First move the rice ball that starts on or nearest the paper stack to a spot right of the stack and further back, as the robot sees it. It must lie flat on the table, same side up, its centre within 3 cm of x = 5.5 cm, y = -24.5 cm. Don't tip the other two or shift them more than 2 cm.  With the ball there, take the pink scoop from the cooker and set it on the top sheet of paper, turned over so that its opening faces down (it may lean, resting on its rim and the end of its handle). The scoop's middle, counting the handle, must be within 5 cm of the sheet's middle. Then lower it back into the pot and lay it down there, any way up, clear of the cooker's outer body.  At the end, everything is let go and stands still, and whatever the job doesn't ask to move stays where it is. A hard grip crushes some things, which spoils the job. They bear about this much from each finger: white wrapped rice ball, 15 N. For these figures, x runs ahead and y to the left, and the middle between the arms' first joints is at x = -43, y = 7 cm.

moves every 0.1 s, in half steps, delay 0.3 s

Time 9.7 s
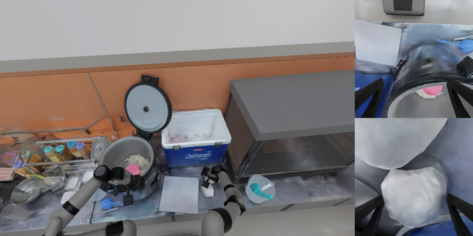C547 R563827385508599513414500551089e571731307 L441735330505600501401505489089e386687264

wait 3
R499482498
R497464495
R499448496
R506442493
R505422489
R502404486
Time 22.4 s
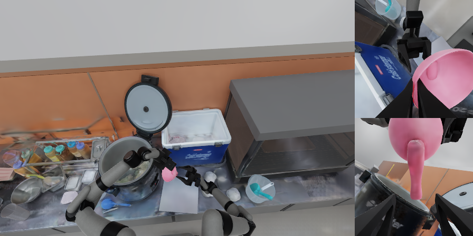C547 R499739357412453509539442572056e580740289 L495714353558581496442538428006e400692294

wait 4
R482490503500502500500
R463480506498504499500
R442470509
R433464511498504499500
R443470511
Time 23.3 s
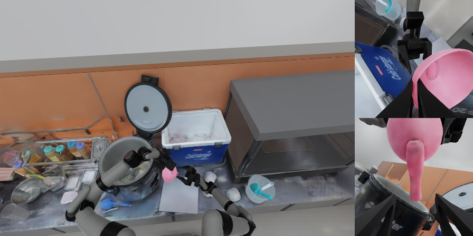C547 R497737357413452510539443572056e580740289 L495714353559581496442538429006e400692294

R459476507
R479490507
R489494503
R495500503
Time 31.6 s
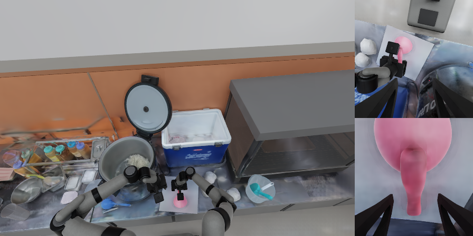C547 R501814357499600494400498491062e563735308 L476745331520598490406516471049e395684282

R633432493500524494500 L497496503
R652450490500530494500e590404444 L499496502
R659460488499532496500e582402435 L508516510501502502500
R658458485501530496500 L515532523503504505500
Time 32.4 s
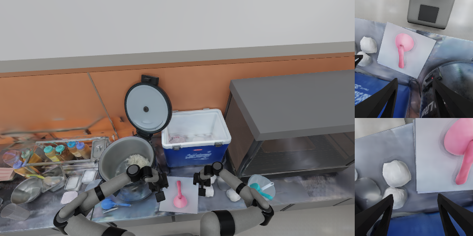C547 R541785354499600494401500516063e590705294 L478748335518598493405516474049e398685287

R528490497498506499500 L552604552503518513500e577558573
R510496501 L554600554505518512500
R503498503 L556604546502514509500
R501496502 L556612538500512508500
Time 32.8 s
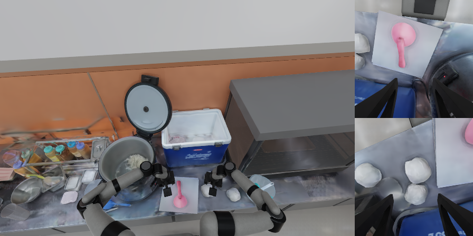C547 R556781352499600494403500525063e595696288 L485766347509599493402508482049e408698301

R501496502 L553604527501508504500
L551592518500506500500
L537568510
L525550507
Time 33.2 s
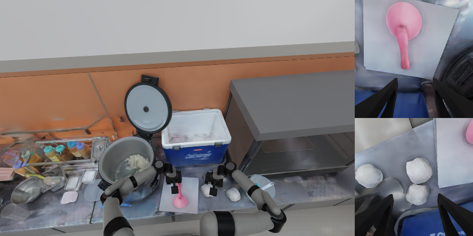C547 R556781352499600494403500526063e595696288 L494787358501600495401501490049e424711311

L514522502
L504506501
hold
hold
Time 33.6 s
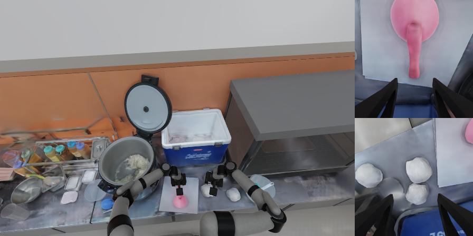C547 R556780352498600494403500526063e595695288 L501800359502600494400502491049e433720313

L497500503
L497500503
hold
hold
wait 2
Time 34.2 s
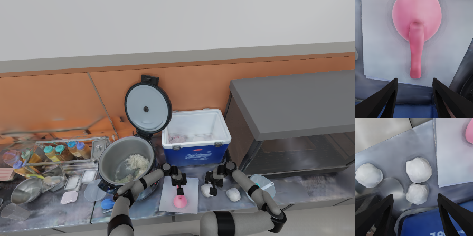C547 R557780352499600494404500526063e595695288 L501800360502600494400502491049e434720313

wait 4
L499518498
L499536496502502501500
L500560492504502501500
L502578484504502499500
L504578486
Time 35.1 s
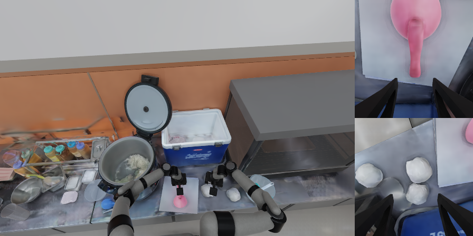C547 R557780352499600494404500526063e595695288 L501801361502600496400501492049e434720313

L503570490
L505548495
L509532496
L508514500
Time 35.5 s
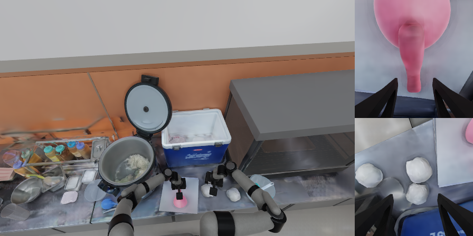C547 R557780352499600494404500526063e595695288 L500814359501600499400501494049e437726312

L504504501
L503498503
L501498502
L501498502
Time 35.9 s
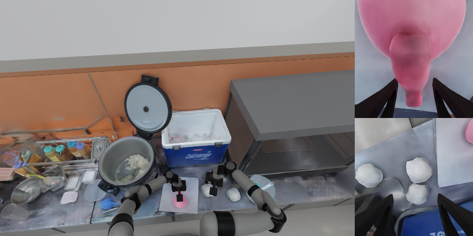C547 R557780352499600494404500526063e595695288 L501822358501600498400501494049e440729311

hold
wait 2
L500500500500500500460
L500500500500500500460
L500500500500500500464
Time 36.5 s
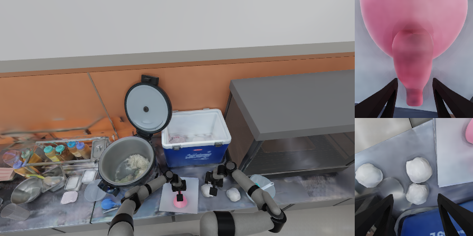C547 R557780352499600494404500526063e595695288 L501822359501600498400501493049e440729311

L500500500500500500476
L500500500500500500476
L500500500500500500476
hold
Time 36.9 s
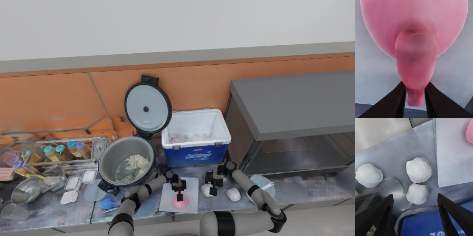C547 R557780352499600494404500526063e595695288 L501822359502600498400501493025e440729311

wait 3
L499476498
L496452493
L489418487
L480396488
L470372488503492503490
L464358488508486502490
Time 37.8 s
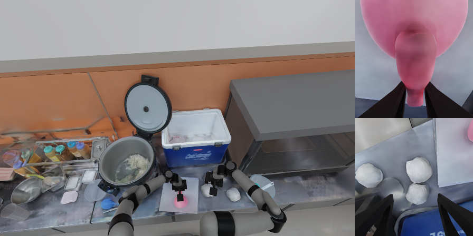C547 R557780352499600494404500526063e595695288 L502815357503600498400503494025e436726311

L455356490510478501490
L450362494512472501490
L447362496512468501490
L451358499513468499490
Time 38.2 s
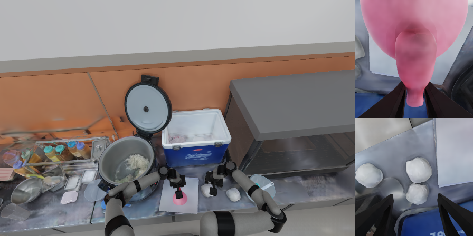C547 R557780352499600494404500526063e595695288 L499789354505600502401505488025e423714309

L450356501515468498490
L448362500515468498490e459394447
L434374507511466497490e463396438
L421378518511462497490
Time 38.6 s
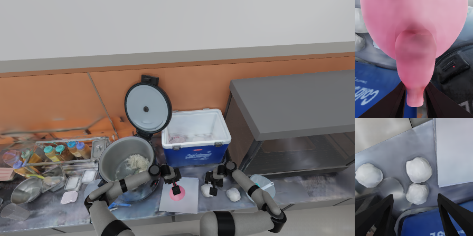C547 R557780352499600494404500526063e595695288 L491761353506599511406509468025e410697302

L401404529510460494490
L389428536506458493490
L376458545503458490490
L372478550501458488490
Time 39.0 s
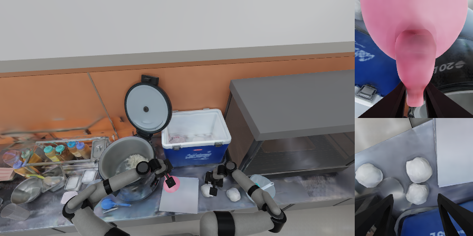C547 R557780352499600494404500526063e595695288 L478736356505598521416515448025e402680291

L362492556501458488490
L367500553499460489490
L369500553497462489490
L373498554497462487490
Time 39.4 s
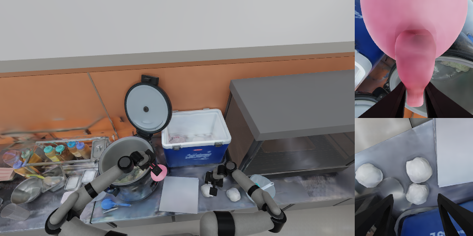C547 R557780352499600494404500526063e595695288 L455727365505597526434522428025e397675280

L376516553497464487490
L382536551497466489490
L406580541491474489490
L433612533488482491490
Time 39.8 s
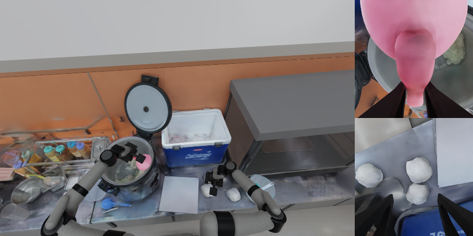C547 R557780352499600494404500526063e595695288 L429726377505596527457526413025e395677278

L465644522485492494490
L482660514484498498490
L495662511484502498490
L497662510485500496490
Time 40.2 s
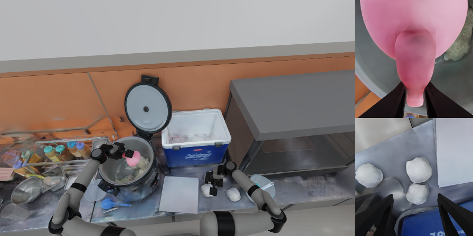C547 R557780352499600494404500526063e595695288 L409742385506597522475523406025e395685283

L498644508485500496490
L504630507486502496490
L511600507488502497490
L514574508492500498490
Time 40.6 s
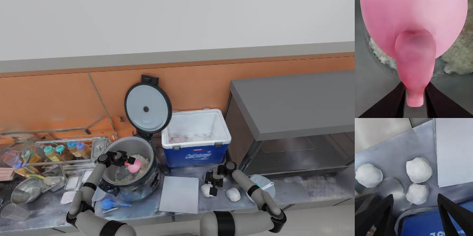C547 R557780352499600494404500526063e595695288 L405773387507599512476513404025e399700293

L512546508494500498490
L509534505
L508518502
L506510500
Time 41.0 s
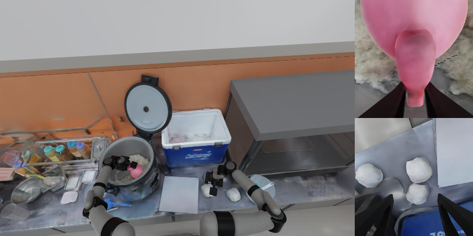C547 R557780352499600494404500526063e595695288 L405792388508600505477506403025e406711300

L507508498
L507506498
L507506498
L507506498
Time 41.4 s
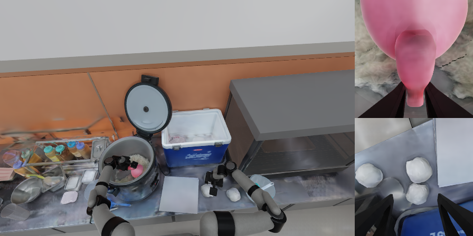C547 R557780352499600494404500526063e595695288 L405794389507600505477506403025e409713302

L505506497
L505506497
L505506497
L504504499
L503504497
L502504499
L499504496
hold
L499504498
L497504495
hold
L501502498498500499530
L497502497498500499530
L500500500500500500526
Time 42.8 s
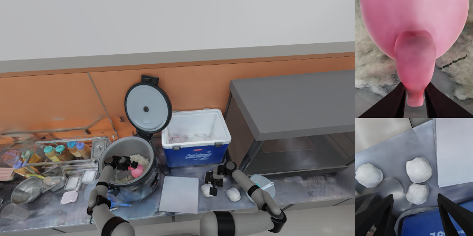C547 R557780352499600494404500526063e595695288 L405794389508600505477507403025e409713302

L494486507502500501507
L493484509
L495486509
L496490505
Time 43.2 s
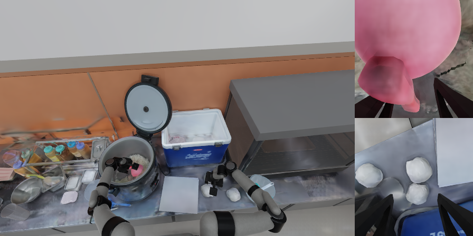C547 R557780352499600494404500526063e595695288 L407797387509600503476505403053e409714302

L498496501
hold
L496478499502500501500
L494458498504500501500
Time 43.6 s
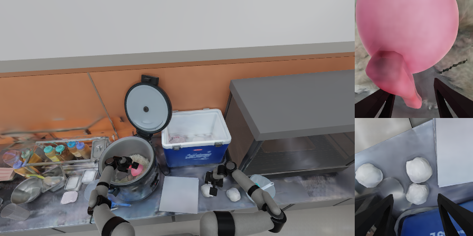C547 R557780352499600494404500526063e595695288 L406796389509600504476506403053e409713303

L490424499508500502500
L488404499512498503500
L490386485514498504500
L493380473512498501500
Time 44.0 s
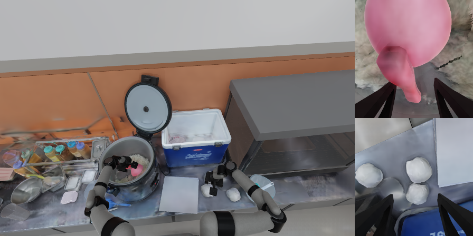C547 R557780352499600494404500526063e595695288 L406792388509599505475507403053e407712301

L506382456512498501500
L514386448512498503500
L523392440510500503500
L518392441512498503500
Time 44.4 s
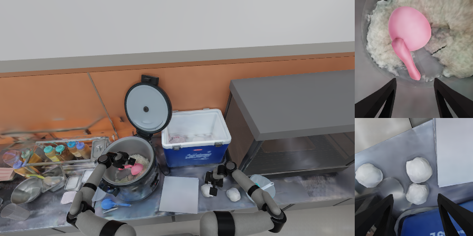C547 R557780352499600494404500526063e595695288 L407768385508599513475515404053e397697290

L517404447512496501500
L517416453508496500500
L511442466506498502500
L509460474
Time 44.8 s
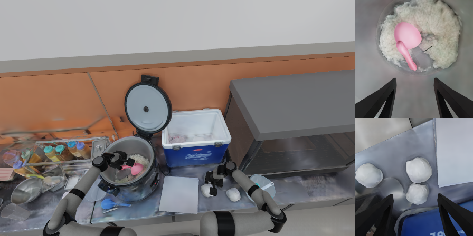C547 R557780352499600494404500526063e595695288 L412749375507598519474520405053e393683277

L506484485
L503500490
L502508492
L502508494
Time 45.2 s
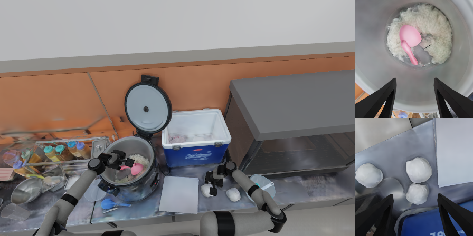C547 R557780352499600494404500526063e595695288 L415734369506597525474526407053e392674268

L501506496
L501506496
L501504496
L503502497
hold
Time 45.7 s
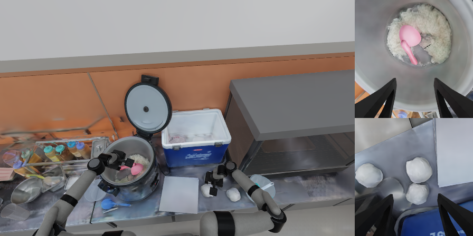C547 R557780352499600494404500526063e595695288 L415734368506597525475526407053e392673267

hold
hold
hold
hold
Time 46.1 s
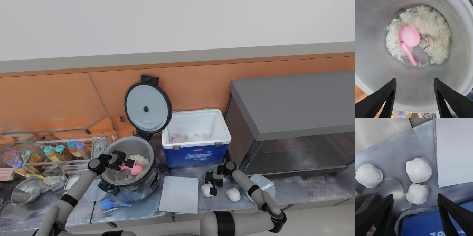C547 R557780352499600494404500526063e595695288 L415735368506597524475525407053e392673267

hold
hold
hold
hold
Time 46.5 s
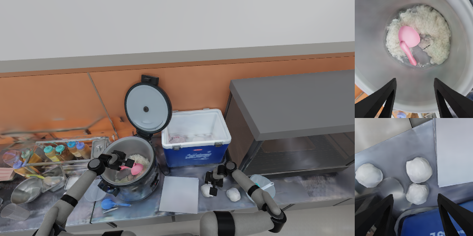C547 R557780352499600494404500526063e595695288 L415735368506597524475525406053e392673267

hold
hold
hold
hold
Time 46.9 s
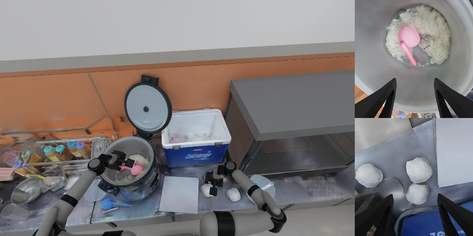C547 R557780352499600494404500526063e595695288 L415735368506597524475525406053e392673267

hold
hold
hold
hold
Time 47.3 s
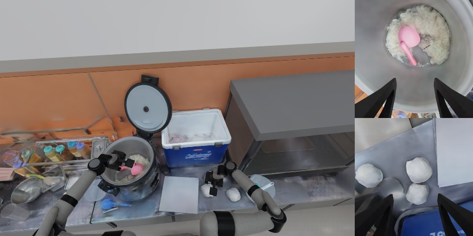C547 R557780352499600494404500526063e595695288 L415735368506597524475525406053e392673267

done
